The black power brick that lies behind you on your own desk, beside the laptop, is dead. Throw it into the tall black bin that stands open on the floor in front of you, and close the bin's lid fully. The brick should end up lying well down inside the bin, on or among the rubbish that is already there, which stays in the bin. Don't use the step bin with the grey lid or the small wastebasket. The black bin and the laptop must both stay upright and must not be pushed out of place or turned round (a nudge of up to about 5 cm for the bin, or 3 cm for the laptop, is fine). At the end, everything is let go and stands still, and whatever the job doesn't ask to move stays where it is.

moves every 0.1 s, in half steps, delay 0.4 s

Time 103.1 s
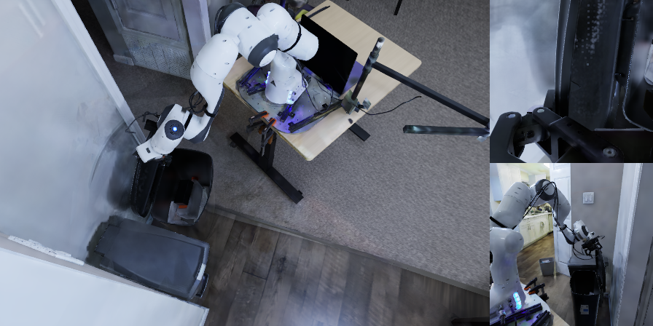C563 R396797402449585509585552490088e501673451

R594536500495504512500
R588544500495504512500
R582550499495502512500
R574552499495502512500
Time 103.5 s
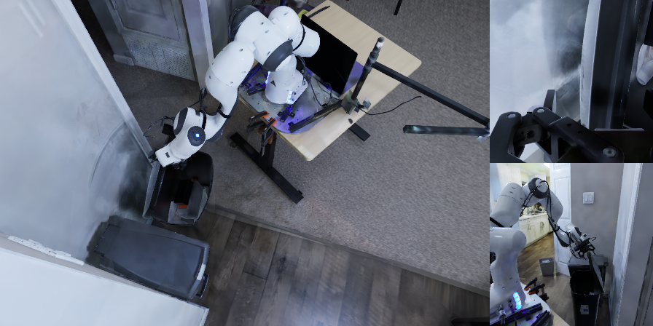C563 R409801401444582510582557491088e512672445

R568558500495502512500
R566562498495500512500
R562560498495500512500
R556564499495500512500
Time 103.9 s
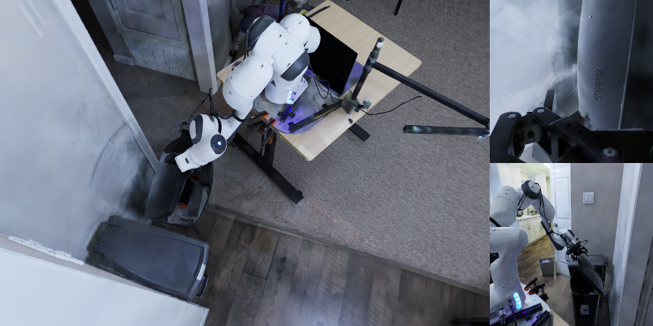C563 R423808399439579511578562491088e525676437

R552568499495500512500
R546566500495502512500
R538572499493502513500
R530576493493502513500
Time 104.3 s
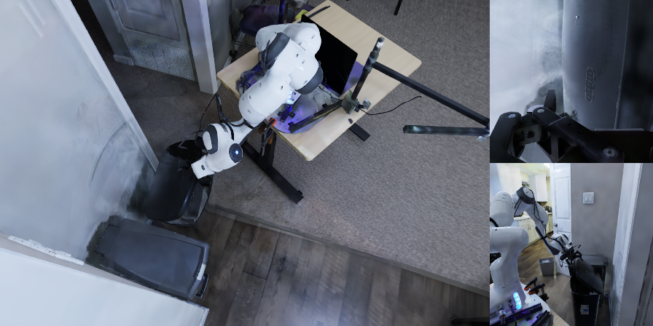C563 R434818398435575512575566492088e536685430

R521572492493502511500
R519578490493502509500
R519582490493502507500
R513566491493502507500
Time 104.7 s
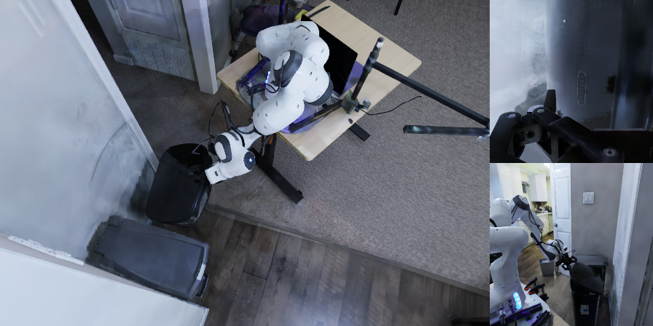C563 R442829398431571512571570493088e546696426

R527560488492502505500
R541556484492502505500
R535536485492502505500
R545500486494502505500
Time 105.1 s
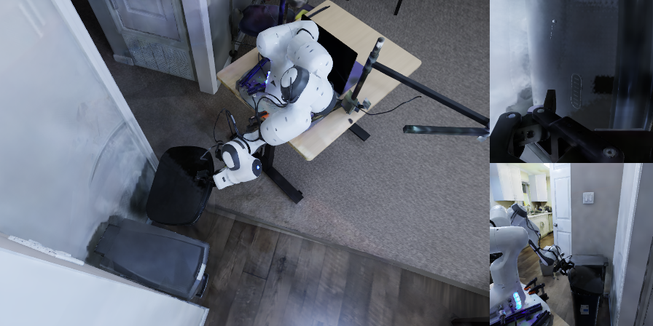C563 R447841398428569512568573493088e552708423

R555468487494504505500
R561426488494506501500
R568394496494506499500
R567364506495508494500
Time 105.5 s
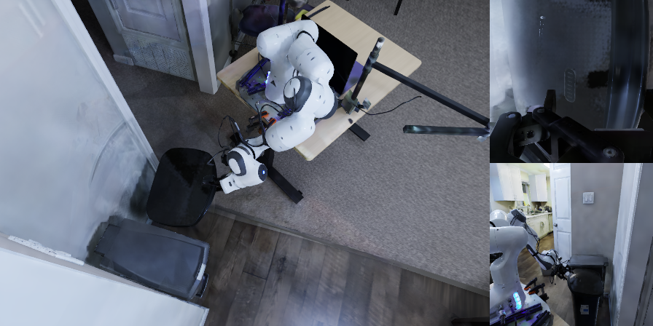C563 R453850397428568511568573493088e556715423

R566342514495508492500
R550376524499508490500
R537416531499506490500
R523456534501506492500
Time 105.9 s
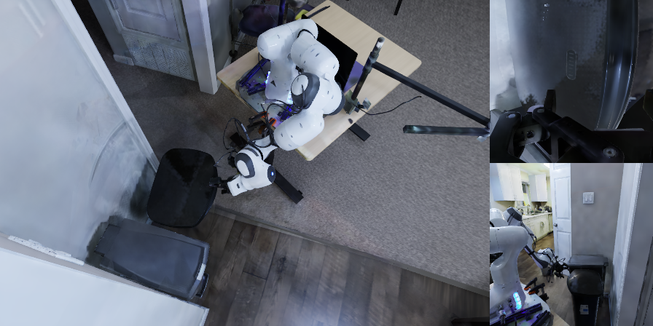C563 R460844392426567509566574493088e561710425

R511478533501504494500
R506486528
R506488522
R507486515
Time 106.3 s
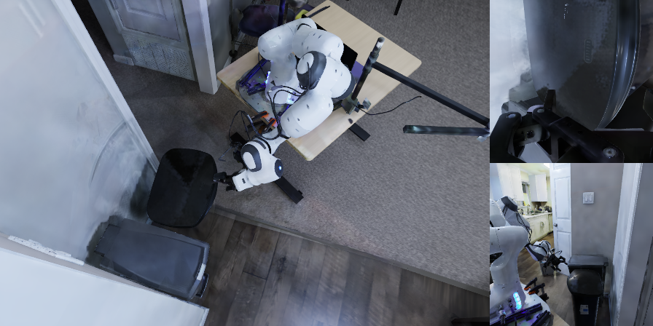C563 R466829390428568509568573490088e564695430

R507488507
R504490502
R502494500
hold
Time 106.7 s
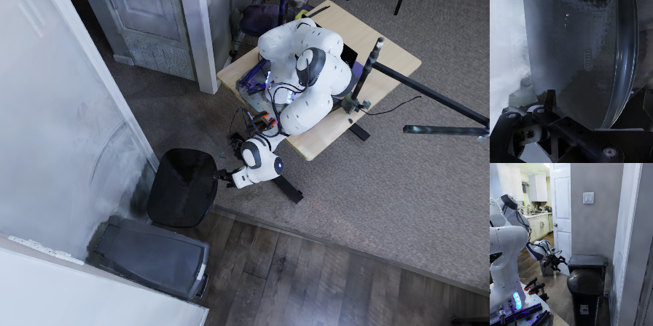C563 R467828393428569511568572490088e564692430

hold
R498502498
R498504498
R498504498
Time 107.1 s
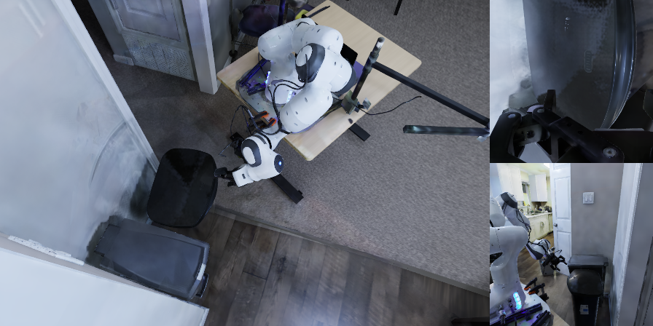C563 R468826394430570511569571490088e563690431

R498504498
R498504498
R498502498
R496502498
R496502498
R498504498
R498504496
R500502496
R499502494
R499502494
R500500496
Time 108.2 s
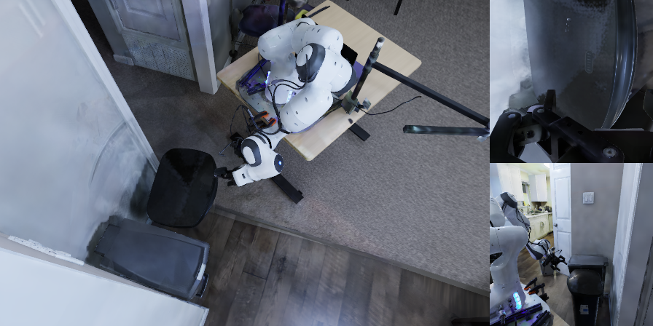C563 R468826394429570511569572490088e563690431

R500500496
hold
hold
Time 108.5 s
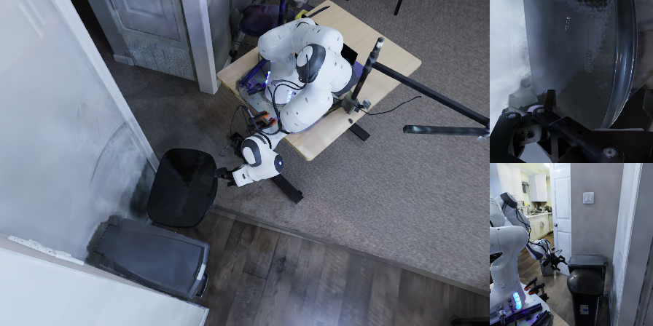C563 R468827394429570511569572490088e564690431

done
